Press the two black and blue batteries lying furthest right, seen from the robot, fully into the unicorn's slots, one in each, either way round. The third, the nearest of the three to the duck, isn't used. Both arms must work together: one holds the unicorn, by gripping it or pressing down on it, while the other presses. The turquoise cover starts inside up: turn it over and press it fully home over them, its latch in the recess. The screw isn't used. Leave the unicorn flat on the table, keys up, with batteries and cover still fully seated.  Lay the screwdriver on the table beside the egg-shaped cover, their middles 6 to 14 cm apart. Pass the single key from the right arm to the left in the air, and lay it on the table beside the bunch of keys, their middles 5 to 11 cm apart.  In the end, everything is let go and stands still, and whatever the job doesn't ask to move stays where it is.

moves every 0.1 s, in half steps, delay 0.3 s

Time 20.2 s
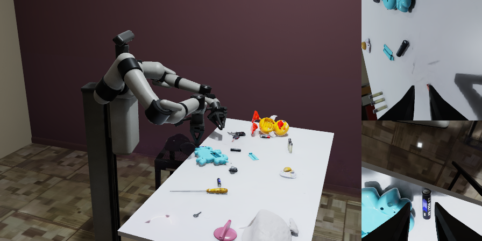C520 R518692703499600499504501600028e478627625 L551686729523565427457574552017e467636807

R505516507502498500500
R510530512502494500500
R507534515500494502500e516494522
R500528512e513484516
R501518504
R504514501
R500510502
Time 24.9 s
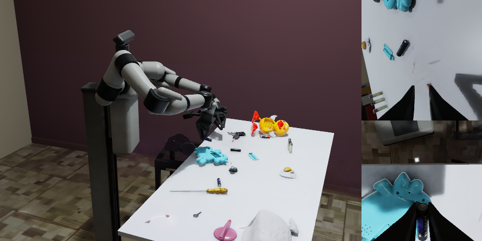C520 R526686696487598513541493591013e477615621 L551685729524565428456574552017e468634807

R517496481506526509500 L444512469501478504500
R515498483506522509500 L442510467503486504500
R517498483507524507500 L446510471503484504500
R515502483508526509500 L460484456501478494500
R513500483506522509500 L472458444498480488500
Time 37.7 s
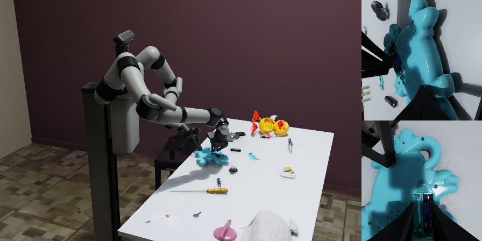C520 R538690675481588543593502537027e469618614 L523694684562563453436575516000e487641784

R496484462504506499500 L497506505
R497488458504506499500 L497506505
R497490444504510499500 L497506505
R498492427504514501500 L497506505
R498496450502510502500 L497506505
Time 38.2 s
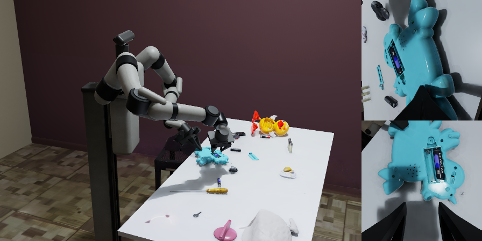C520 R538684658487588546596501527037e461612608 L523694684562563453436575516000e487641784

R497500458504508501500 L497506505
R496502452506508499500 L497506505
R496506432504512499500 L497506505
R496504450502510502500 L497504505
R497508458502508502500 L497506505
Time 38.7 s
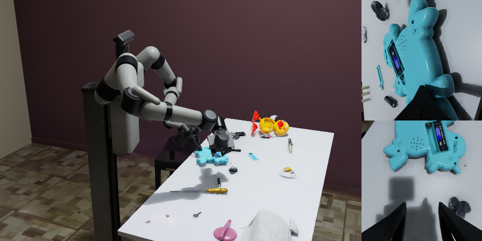C520 R538683644491586550598500518037e457610605 L523694684562563453436575516000e487641784

R498512452504508499500 L497506505
R498518440504512501500 L497506505
R495514458504508501500e491518493 L497506505
R497510472504504499500e493518495 L497506505
R496510476504502499500 L497506505
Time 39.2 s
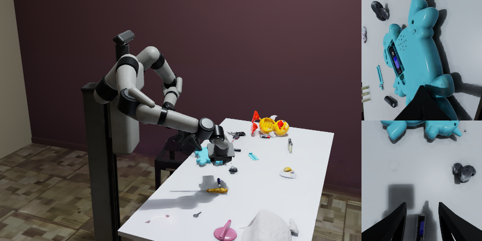C520 R537686628497586551600500507037e454611604 L523695684562563453436575516000e487641784

R495514472502504502500 L497504505
R496510478502504502500 L497504505
R500504488 L497506505
R501502492502500500500 L497506505
R501502494 L497506505
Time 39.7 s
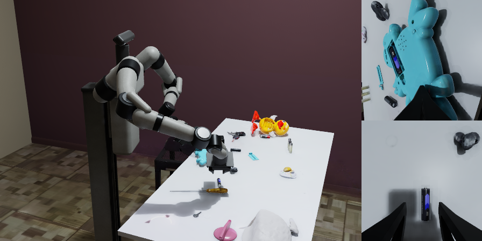C520 R536690618500585553600500500037e453614603 L523695684562563453436575516000e487641784

R501502494504500499500 L497504505
R501502494 L497504505
R499504494502502500500 L497506505
L497506505
R503498504 L497506505
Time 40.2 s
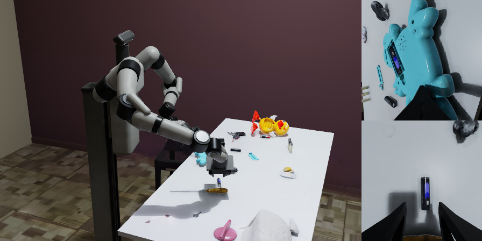C520 R537691614501585553600500498037e453616603 L523695684562563453436575516000e487641784

R503498506 L497506505
R503496504 L497506505
R503496504 L497504505
R503498504 L497504505
R503496504 L497506505
R502498502 L497506505
L497506505
L497504505
L497506505
L497506505
L497506505
L497504505
R505514503500496500500 L497504505
R509528505 L497506505
R506534509500494502500 L497506505
R499524508501494504500 L497506505
R499516504 L497506505
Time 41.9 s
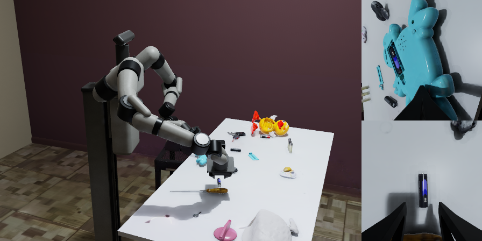C520 R538693613502584554600499498037e454617603 L523695684562563453436575516000e487641784

R500514500 L497504505
R500514498 L497504505
R498516500 L497506505
R498516500 L497506505
R498514500 L497504505
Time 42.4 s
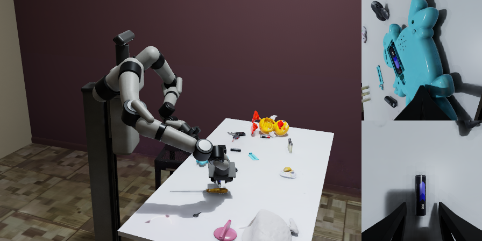C520 R538699615500584555600500500037e457622605 L523695684562563453436575516000e487641784

R498510498 L497504505
R500506498 L497504505
R500504498 L497504505
R498504500 L497506505
R498504500 L497506505
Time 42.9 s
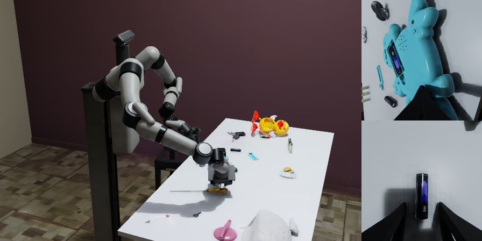C520 R538701615499584555600500501037e458624606 L523695684562563453436575516000e487641784

R498504500 L497504505
L497504505
L497506505
L497506505
L497506505
L497506505
L497506505
L497504505
L497504505
R500500498 L497504505
L497506505
R500500498500500500472 L497506505
R500500498500500500472 L497504505
R498500500500500500484 L497504505
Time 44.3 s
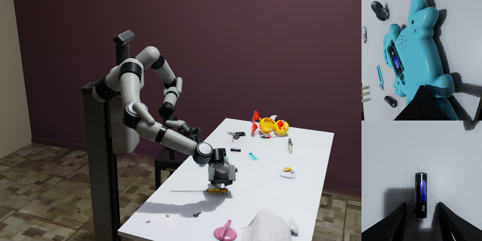C520 R538701615500584554600500501037e458624606 L523695684562563453436575516000e487641784

R496496501 L497506505
R496496501 L497506505
R496496501 L497504505
R498476498500502500505 L497504505
R498458498 L497506505
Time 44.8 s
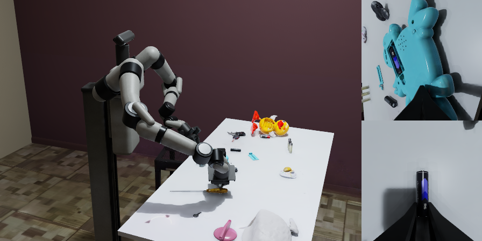C520 R538701615500584554600499501013e457623605 L523695684562563453436575516000e487641784

R504432511496496499500 L497504505
R511412527491492497500 L497504505
R514418548489488494500 L497506505
R508442558485486494500 L497506505
R503462552487488496500 L497504505
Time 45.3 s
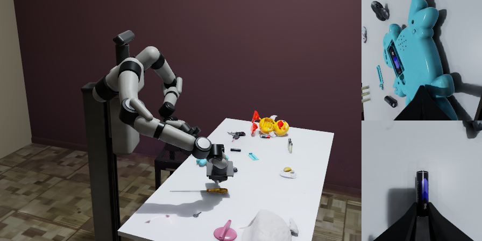C520 R537693618498585552600501503013e455618604 L523695684562563453436575516000e487641784

R505470554487488496500 L497504505
R508474558483486497500 L497506505
R508474558485486496500 L497506505
R511482563487486496500 L497504505
R509492565485486494500 L497504505
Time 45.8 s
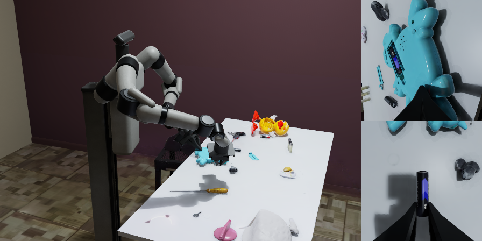C520 R537686631495591542599500513013e454611604 L523695684562563453436575516000e487641784

R505496568487486496500 L497506505
R506496570487484496500 L497506505
R509494563485486496500 L497506505
R507494564487486496500 L497506505
R505490540493490497500 L497504505
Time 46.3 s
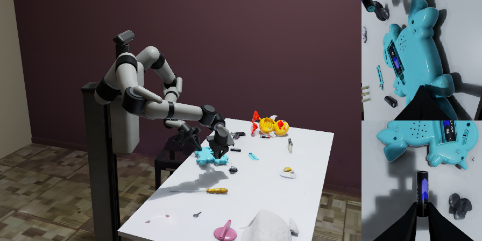C520 R538687647492595529597500525013e459610606 L523695684562563453436575516000e487641784

R503492528494492499500 L497504505
R502494524490494500500 L497506505
R499494533492492501500 L497506505
R499490531494492501500 L497504505
R501490518494494501500 L497506505
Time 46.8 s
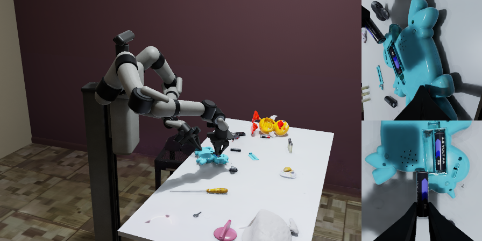C520 R540688658493598520595500533013e464611610 L523695684562563453436575516000e487641784

R500492514496496501500 L497504505
R500492514496496501500 L497504505
R498492512 L497506505
R498492514496496501500 L497506505
R500492510494496501500 L497504505
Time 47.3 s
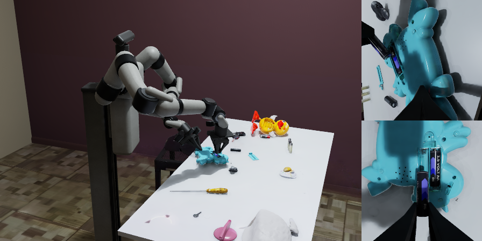C520 R540689664493598516593501537013e468612612 L523695684562563453436575516000e487641784

R499490506 L497506505
R500490500 L497506505
R499490496 L497506505
R499490496 L497504505
R500492498 L497504505
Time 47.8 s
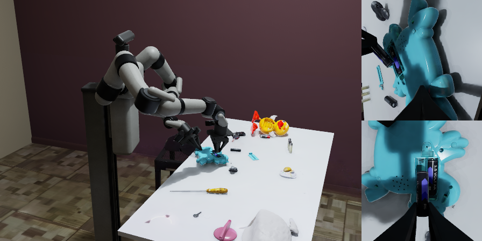C520 R540689667492599513592502539013e469613614 L523695684562563453436575516000e487641784

R500496498 L497506505
L497506505
L497506505
L497504505
L497504505
L497504505
L497506505
L497506505
R498510502502500498500 L497504505
R497518505503500495500 L497506505
R495522505503500495500 L497506505
R494520501 L497504505
R498516502 L497504505
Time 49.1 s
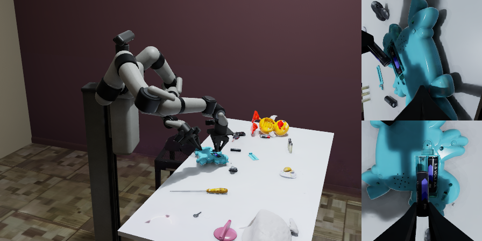C520 R540688667493599513592501540013e469612614 L523695684562563453436575516000e487641784

R503516504 L497506505
R501520504 L497504505
R499520506 L497504505
R498514502 L497506505
R498508500 L497506505
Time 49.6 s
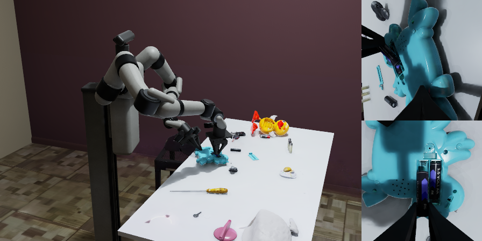C520 R539692667494599513592500540013e469614613 L523695684562563453436575516000e487641784

R500506500 L497506505
R500506500 L497504505
R500506500 L497504505
R500506500 L497506505
R500506500 L497504505
L497504505
L497504505
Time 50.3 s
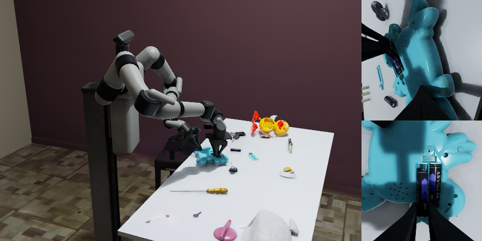C520 R539693668494599514592500540013e469615614 L523695684562563453436575516000e487641784

L497506505
L497504505
L497506505
L497504505
R500500500499500496500 L497504505
R500500500499500494500 L497506505
R500498502499500496514 L497506505
R500498500500500498508 L497506505
L497506505
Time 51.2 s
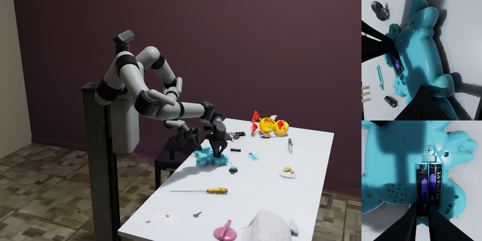C520 R539694668496599513592499539013e469615614 L523694684562563453436575516000e487641784

R500496502 L497506505
R500496502 L497506505
L497506505
L497506505
R509490480 L497506505
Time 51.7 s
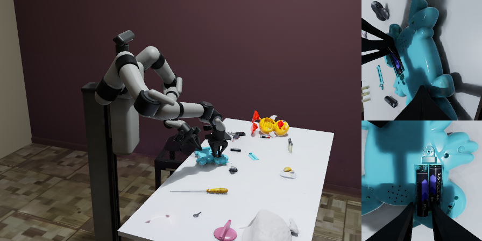C520 R539695668496599513592498540021e469615613 L523694684562563453436575516000e487641784

R516486465 L497506505
R515486469 L497506505
R506492485500500502487 L497506505
R496496501500498502487 L497506505
R496498503 L497504505
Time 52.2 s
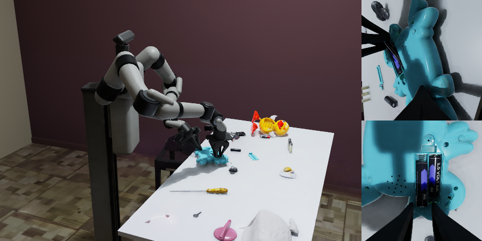C520 R541693664498599513592497539021e468614613 L523694684562563453436575516000e487641784

L497506505
L497506505
L497504505
R494500513 L497506505
R492502522 L497506505
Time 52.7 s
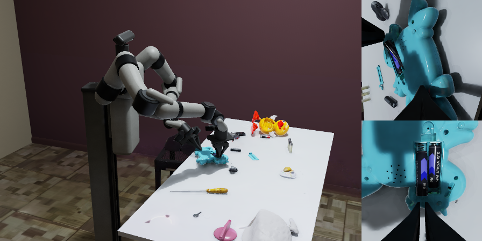C520 R541693663497599513592497539005e468614613 L523694684562563453436575516000e487641784

R493502519 L497506505
R494504515 L497506505
R496504513 L497506505
R495510517 L497506505
R495514519 L497506505
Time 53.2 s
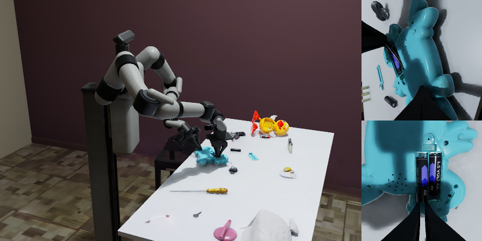C520 R540693665497599513592498539005e468614613 L523694684562563453436575516000e487641784

R493516519 L497506505
R491520518 L497504505
R489522518 L497506505
R487522520 L497506505
R487518520 L497506505
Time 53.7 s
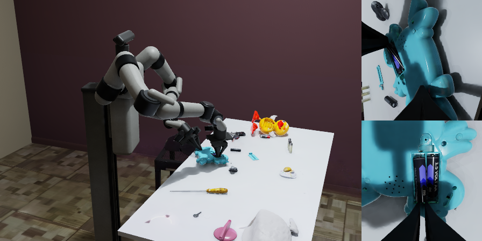C520 R541694666498599511592498538005e469615613 L523695684562563453436575516000e487641784

R487518518 L497506505
R487516518 L496506503
R487516518 L496506503
R487518518 L496506503
R487518518 L496506503
R487516518 L496506503
R487516518 L496506503
R487518518 L496506503
R487518517 L496506503
R487518517 L496506503
R487516518 L496506503
R487516518 L496506503
R495508505 L496506503
R503498491 L496506503
R501484496 L496506503
R498474498 L496506503
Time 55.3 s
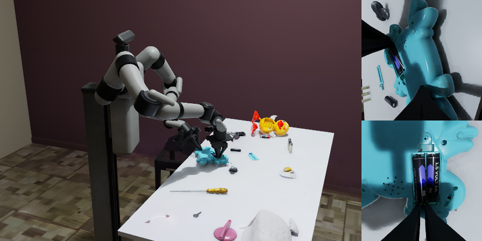C520 R541695666499599511592497538006e469615613 L523694684562563453436575516000e487641784

R497478505 L496506503
R497486509500498500500 L496506503
R491494510 L496506503
R492496512501500504500 L496506503
R492494514 L496506503
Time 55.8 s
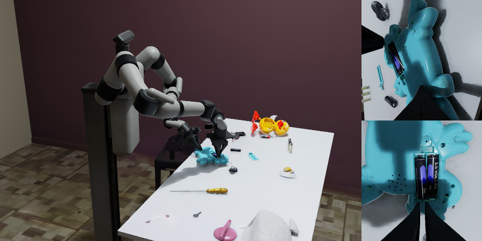C520 R541692666497599513592498540006e468614613 L523694684562563453436575516000e487641784

R495498507 L496506503
R497500505 L496506503
L496506503
L496506503
L496506503
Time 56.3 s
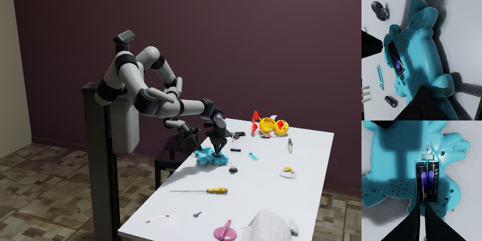C520 R540691668495599513592499540006e469613613 L523694684562563453436575516000e487641784

L496506503
L496506503
L496506503
L496506503
L496506503
L496506503
L496506503
L496506503
L496506503
R500506502 L496506503
R499516504 L496506503
R500512502 L496506503
R500514500 L496504503
R504514497 L496506503
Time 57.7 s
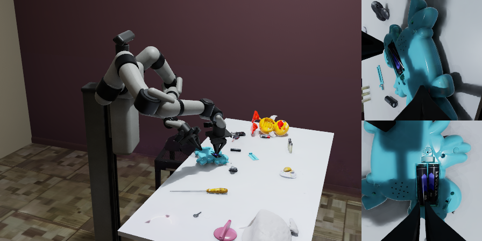C520 R539691669495599513592499540006e469614614 L523694684562563453436575516000e487641784

R504516499 L496506503
R502518500 L496506503
R504516499 L496506503
R502518500 L496506503
R502514500 L496506503
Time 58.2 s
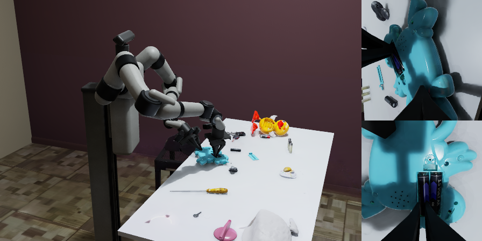C520 R538694670494599513591500541006e469615614 L523694684562563453436575516000e487641784

R502510498 L496506503
R502506498 L496506503
R504506497 L496506503
R504506497 L496506503
R502506498 L496506503
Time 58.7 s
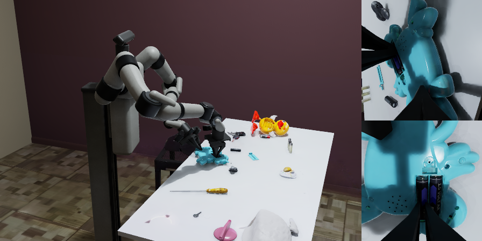C520 R538696670494599513591500541006e470616614 L523694684562563453436575516000e487641784

R502506498 L496506503
R502506498 L496506503
R502504498 L496506503
R502504498 L496506503
R502506498 L496506503
R502504498 L496506503
R502504498 L496506503
R502486498 L500494498
R502468498 L503482493
R499446492505506505538 L483472509
R496430487510510509538 L466462524
R498438478512520512524 L461454531497500494500
R492452477515524516505 L473448533496498490500
R488466480515520516500 L521440515496494499540
R489472482513518514500 L565440499495490509540
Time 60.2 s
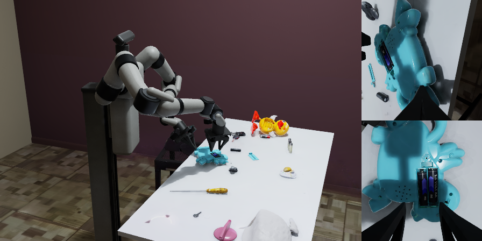C520 R538687670491598520594501535041e468613613 L516694688558568455431570518000e486638786

R489476486513516514500 L589434489495488507534
R491472483513516514500 L573444488496488513513
R491470483513516514500 L569448488497488517500e533472482
R493474483512516512500 L572442482494490511500e535468480
R493474481512518512500 L578452483495490509500
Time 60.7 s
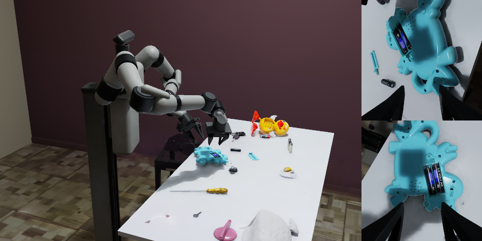C520 R536679667484593534598510520043e464610610 L523687693554574460423562513041e487633789

R491472481513518514500 L578466481496490513500
R493472481510516512500 L568470480496492511500
R493472483512516512500 L568476480496492511500
R491472483515518514500 L571486478494490515500
R493474481512516512500 L571484478494490511500e530486462
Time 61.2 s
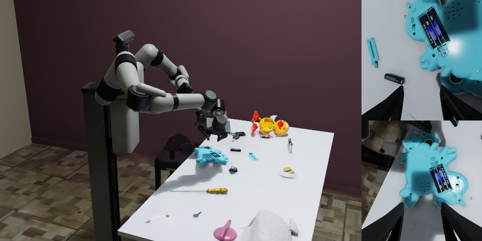C520 R534673664480586547598519507043e461608608 L539683693542584466411545503042e493630785

R493474483510516512500 L569484476496492511500e530482460
R491470485513516514500 L575486477496492513500
R493472483512516512500 L575484475496492511500
R493472481512516512500e485478496 L573486473495492509500
R493472485512516512500e485478496 L570488472496492511500
